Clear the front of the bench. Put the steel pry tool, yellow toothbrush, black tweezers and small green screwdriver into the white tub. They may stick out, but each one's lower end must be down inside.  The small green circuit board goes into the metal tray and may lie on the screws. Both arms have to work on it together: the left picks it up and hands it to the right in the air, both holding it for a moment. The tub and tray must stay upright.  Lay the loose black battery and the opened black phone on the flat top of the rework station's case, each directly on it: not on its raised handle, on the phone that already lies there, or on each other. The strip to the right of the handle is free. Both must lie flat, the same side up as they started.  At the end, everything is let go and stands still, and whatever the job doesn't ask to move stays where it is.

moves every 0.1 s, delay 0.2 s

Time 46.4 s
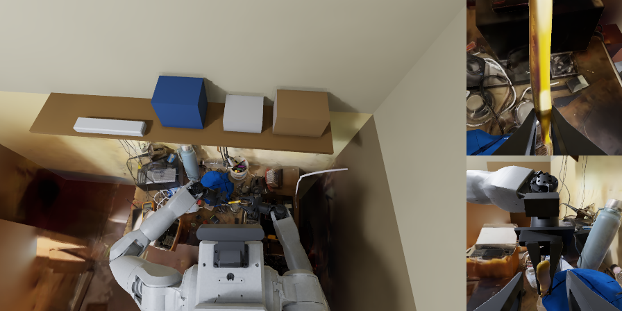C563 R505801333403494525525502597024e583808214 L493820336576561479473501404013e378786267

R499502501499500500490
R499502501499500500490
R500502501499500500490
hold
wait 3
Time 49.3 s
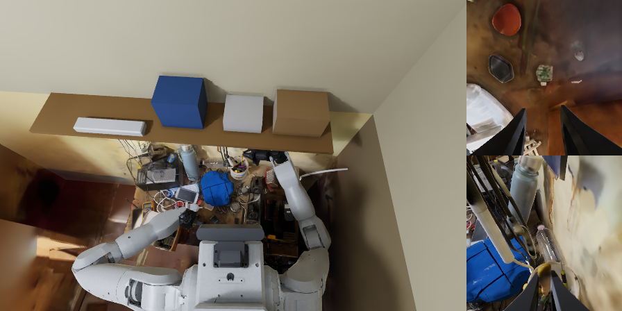C563 R514784400422553534540501591011e593793284 L434855317500600500462500408031e355763253

R498501498
R498502497
R499502497
R499502497
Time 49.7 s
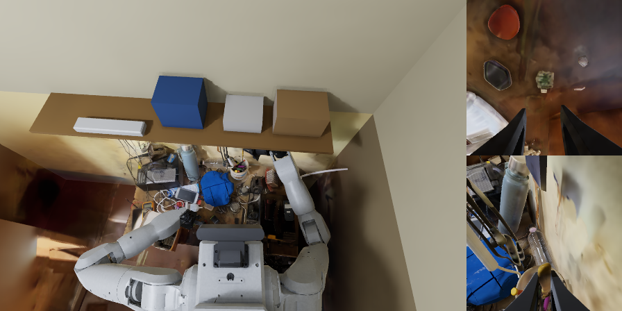C563 R514781402423553535541499591011e592791288 L435856317501600500462501408031e355764253

R499501498
hold
hold
hold
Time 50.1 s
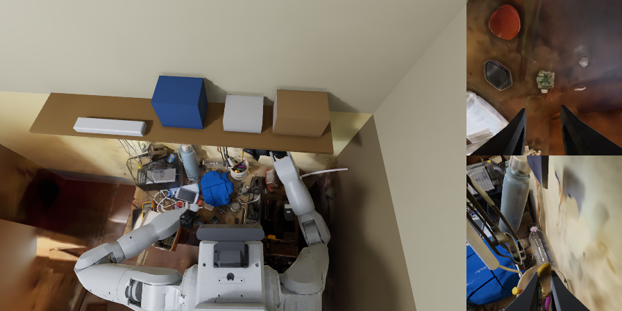C563 R514782402422553534540500592011e592791287 L435856317501600501462501408031e356766253

R498510502 L503515497499501501508
R497522504501499501491 L505530495499501502508
R496539503 L505532495499501501505
R496549501 L504524494
R497552500 L500514498
R497550501 L499508500
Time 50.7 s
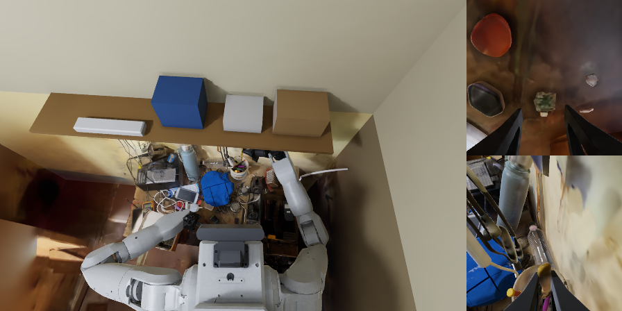C563 R513793403421552534539499592011e590793286 L437866315500600499461499408038e359770253

R498544501 L499506501
R498540501 L501506500
R498534501 L501507499
R498531502 L500507499
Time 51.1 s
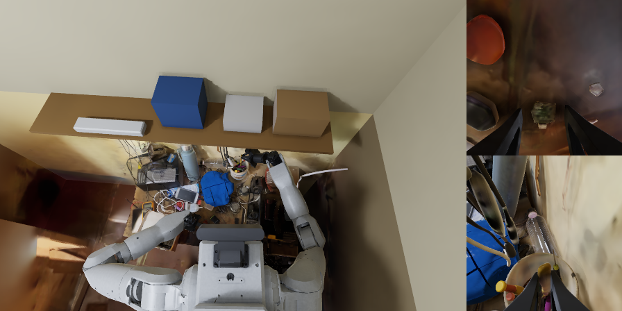C563 R512811403421552533539499592011e587797282 L436869316500600499461499408038e360771253

R499524501 L500506499
R499518501 L500506499
R501510501500500500520 L500506499500500500462
R500503501500500500520 L500506500500500500462
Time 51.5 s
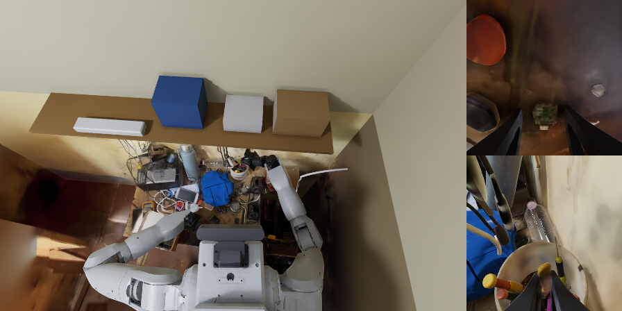C563 R511821403421552533539499592011e585798281 L436869316500600499461499408038e360771253

R500500501500501500517 L499506496499500500476
L498506492498500501480
L498503494499500501480
L498504494499500501480
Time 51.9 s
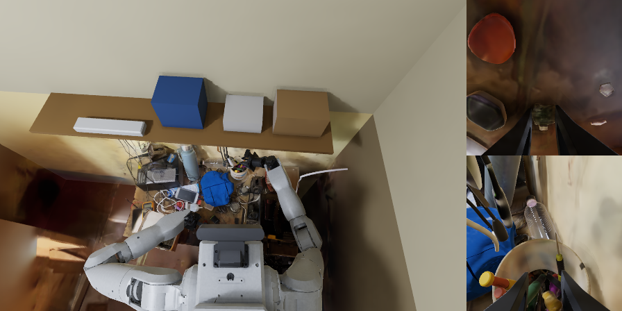C563 R511822403421552533539499592029e584798281 L437869318500600500461501408021e360772253

L499504494
R505489498 L499504494
R510477496 L499504494
R517458489 L501494495
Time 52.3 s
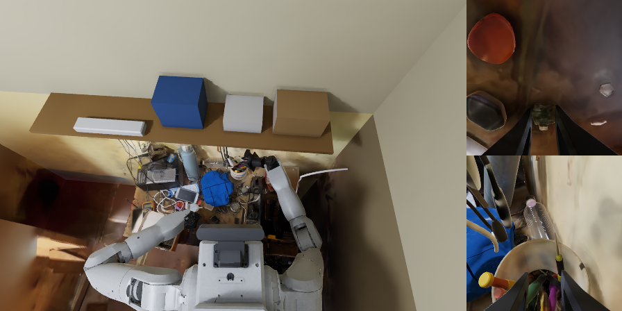C563 R511822403422552533539500592029e586798280 L437869318500600501461501408021e360771253

R527445485502501501500 L504484496
R519457472504502503523 L510463500498499498490
R508481469504502503523 L508468505
R499498460502503504513 L509458512500499498490
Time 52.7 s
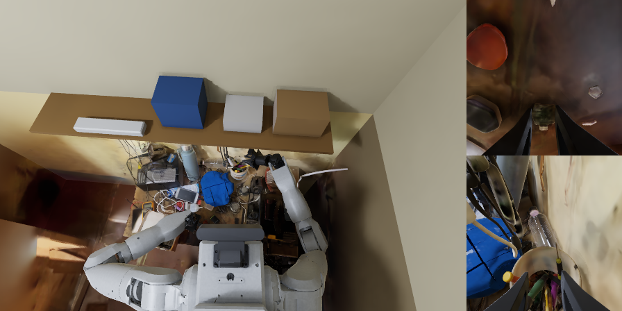C563 R518801398421549537541496591039e591798275 L439864314500600497461497408021e360771253

R496501464501502504500 L504473508
R496498463504502505500 L519465509494496491490
R496500468505503504500 L516477509495495491490
R494500463506503505500 L523469511492494488490
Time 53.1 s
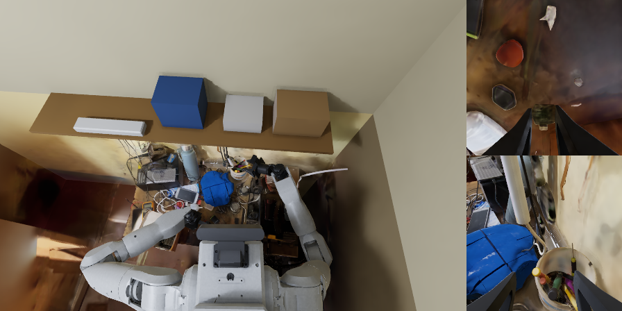C563 R516801384420543541544495590051e594802261 L444852315506600493463495407021e359768255

R493504463504502505500 L516479506494497492490
R492507461507501504500 L527474507490495486490
R492505465508501503500 L517484507494496491490e507510501
R494506463510501502500 L526477509490494486490e512515502
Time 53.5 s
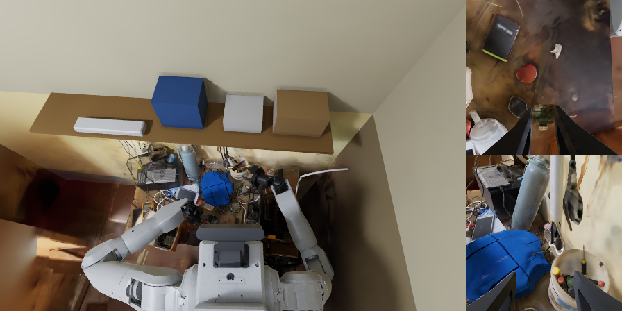C563 R513800371419534548547490587051e593805245 L452843317521596482469489406021e360770257

R495506466509501502500 L517487504493496490490
R494510461512500500500 L527482503488494485490
R495509467513500499500 L515488505493496491490
R494512461515499499500 L524480509490494486490
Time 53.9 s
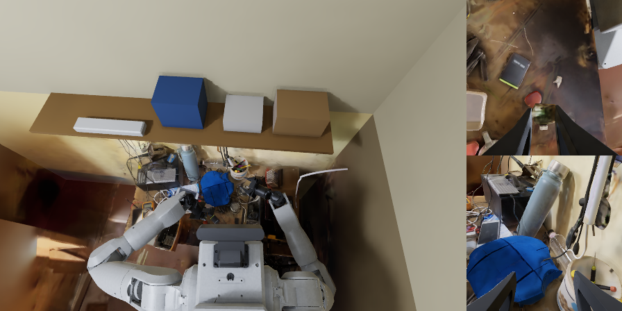C563 R511802358419524554549477584051e593806228 L460837318538588472473481405021e364774258

R495511467513499498500 L516486506494496491490
R493515458518498496500 L525480509490493485490
R495512470515498497500 L517488505493496490490
R494515460519497496500 L525483506489494485490
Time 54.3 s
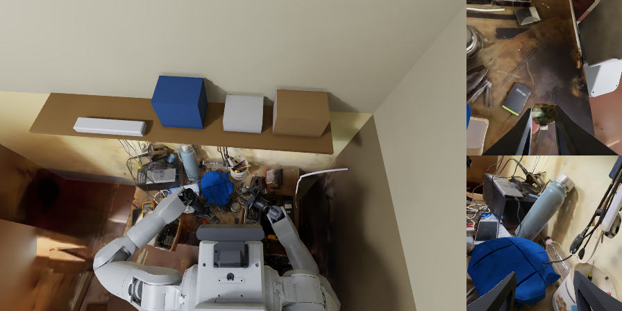C563 R508805346420514558548455576051e595803214 L468830320554576465477473407021e368779259

R492520452527497493500 L532478507485492481490
R490523442531496492500 L541471510481489476490
R490525448522496493500 L542473509482490477490
R494518462517497495500e492492471 L541473507481490476490
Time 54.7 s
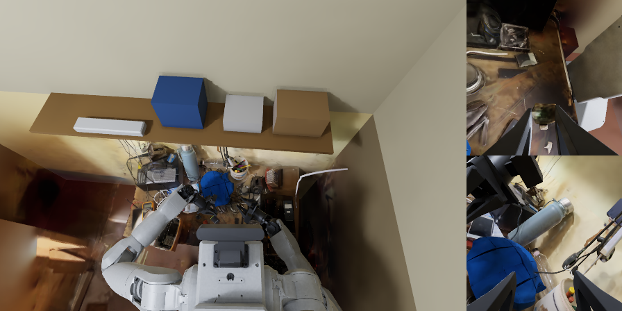C563 R505810329419499558540427555051e595799201 L480822324575552459479460411021e376786258

R497508482509499498500e493497485 L533478506485492481490
R499502496 L525484505489494486490e520515495
L512491503495497493490e508505499
L502494504499499497490
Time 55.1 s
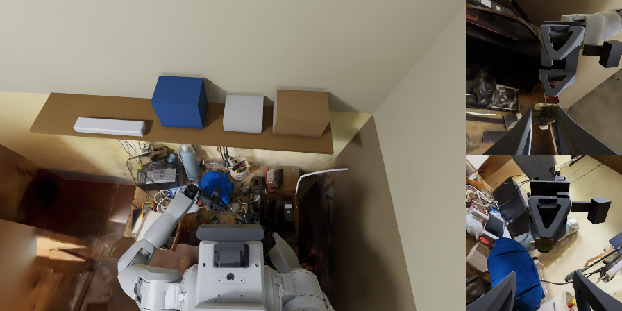C563 R502815318417495555534417545051e594796192 L493814324589520459475447419021e387795255

R501499501 L497498504
L497497504
L498497504
L498497504
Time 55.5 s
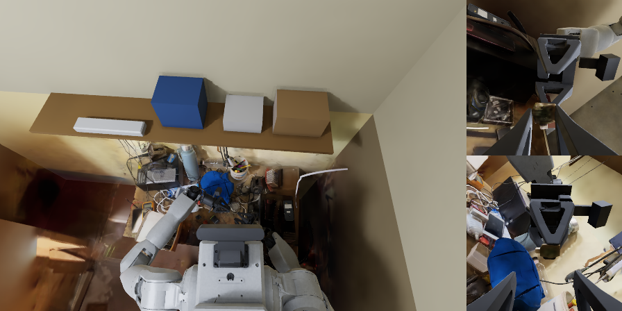C563 R502815318417495555534417545051e594796192 L494813324590517460474445420021e388797255

L499497503
L499498502
hold
hold
R492497509
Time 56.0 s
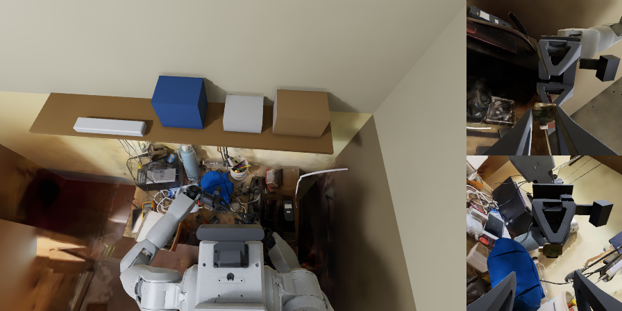C563 R502815318417495555534417545051e593797193 L494812325590517460475446420021e388797255

R484495517499500501500
R479494521
R478495518
R483498512
R487499508
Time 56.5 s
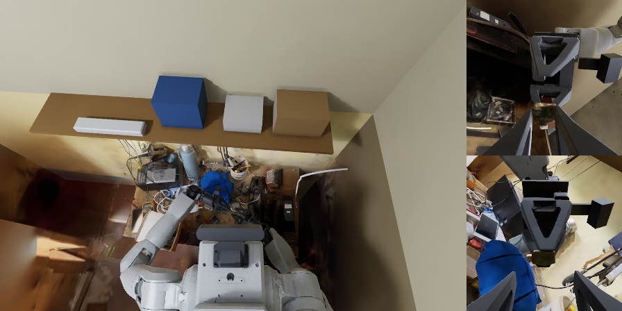C563 R497813326417495556536418545051e589801197 L494812325590517460475446420021e388797255

R492500503500500500460
R496502500499500499460
R498500499500500500463
R499499499500500500472 L500501498
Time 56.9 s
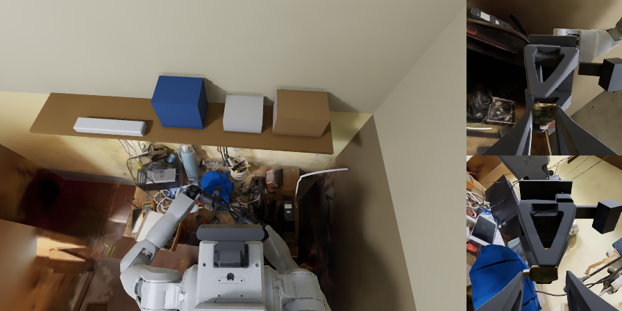C563 R493814327417496556535418545029e586803200 L494812326590517460475446420021e388796255

R499500499500500500472
R499500499500500500472
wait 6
L498500501500500501520
L497500502500500501520
L488498506500500500518
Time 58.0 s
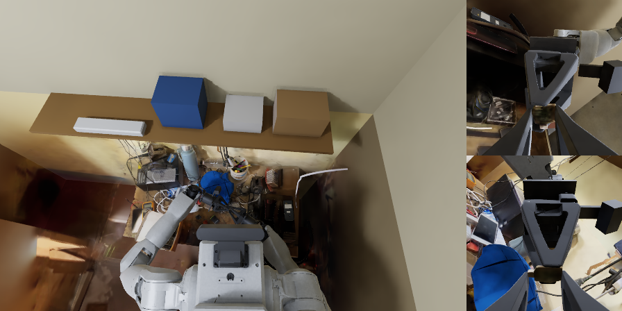C563 R493814327417496556534418545029e586803200 L494812326590517460475446420022e388796255

L481495509
R505505496495503495490 L470505506503491508535
R510508493490505489490 L463514502507483517535
R517510484484508482490 L465524488507480522521e462476452
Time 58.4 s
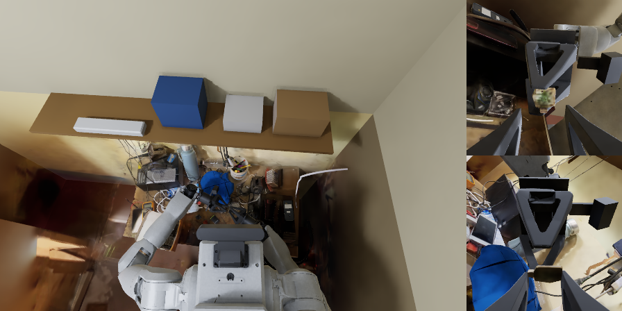C563 R494814328418499558534418546029e587802198 L488813329591522464480447417053e383793252

R522515480480510477490 L472533477506479524500
R524514479479511476490 L477534474507478524500e478481442
R523513479479511476490 L478533475509476526500e485484438
R524513481479511476490 L474537475511473529500e491486434
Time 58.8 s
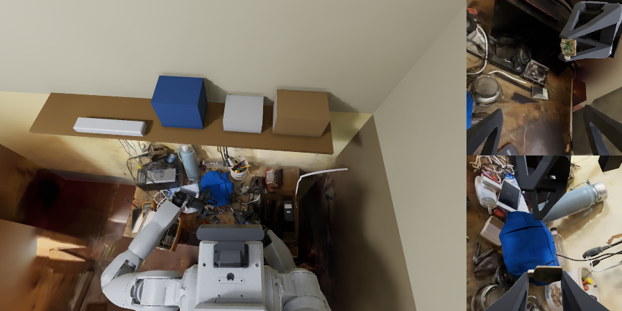C563 R501820322432538563519426564029e588799192 L477821327588548491515456412073e373787239

R523513483480511476490 L471541473511471532500e499488429
R521516485480511476490 L470548471512468534500e511495425
R522517490481511476490 L469553470513466536500e524502421
R522521495481511476490 L475561476511470531500e534510433
